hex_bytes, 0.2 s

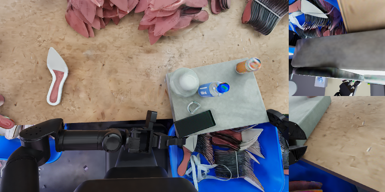R 608 733 -65, -38 69 61, 24 71 -66, 11. L 210 748 -190, 94 33 -11, 33 -94 -1, 14. Camera 767, 5 100 2, 100 -5 0

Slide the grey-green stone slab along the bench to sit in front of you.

8C17DC7C781486E7CFE136F38328327D578D7F1DC4
